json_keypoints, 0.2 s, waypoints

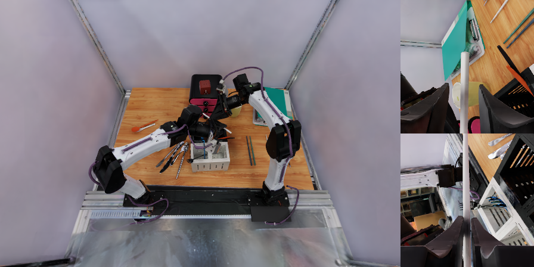R 322 -36 255, -10 91 -41, 25 -38 -89, 6. L 246 -82 267, 5 -93 -37, -43 32 -85, 29. Camera -183 6 943, 52 2 -86, 0 -100 -2
{"right": {"points": [333.9, -144.4, 304.0, 318.4, -30.7, 266.5, 325.0, -40.7, 242.9]}, "left": {"points": [240.7, 29.6, 311.7, 235.6, -73.9, 246.5, 256.9, -89.5, 288.2]}}

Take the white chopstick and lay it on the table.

{"right": {"points": [332.8, -144.9, 305.6, 318.4, -32.2, 265.6, 323.4, -39.7, 247.7]}, "left": {"points": [240.7, 29.6, 312.0, 235.4, -73.8, 246.4, 257.1, -89.7, 288.8]}}
